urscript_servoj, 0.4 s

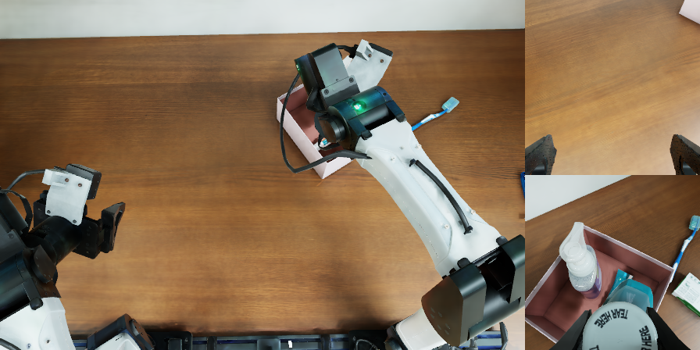R joints 26 97 91 -52 37 45, 419 -157 255, 65 -34 -68, -47 -88 -1, 32. L joints 31 48 55 -62 35 40, 225 273 252, 70 -24 -67, -32 -95 0, 70. Camera -1 7 920, 37 0 -93, -1 -100 -1
servoj([0.4588, 1.6888, 1.5796, -0.9083, 0.6409, 0.7821]) # right
rq_move(173) # right
servoj([0.5483, 0.8344, 0.9626, -1.0748, 0.6120, 0.7063]) # left
rq_move(75) # left

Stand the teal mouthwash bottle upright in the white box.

servoj([0.4669, 1.6989, 1.3717, -0.7572, 0.6723, 0.8323]) # right
rq_move(206) # right
